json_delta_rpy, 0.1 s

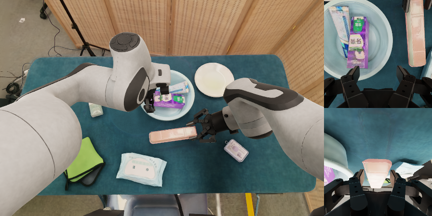R 426 -138 114, -16 75 -65, -98 -20 0, 48. L 517 27 203, 1 -13 -99, -100 -8 0, 68. Camera 226 -29 856, 37 2 -93, 5 -100 0

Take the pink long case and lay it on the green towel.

{"right": {"position": {"x": -4.9, "y": 4.9, "z": 6.4}, "rotation": {"roll": -0.2, "pitch": 0.0, "yaw": -0.8}, "grip": 0.09}, "left": {"position": {"x": -12.9, "y": 5.7, "z": 0.8}, "rotation": {"roll": -1.3, "pitch": -0.5, "yaw": -0.1}}}
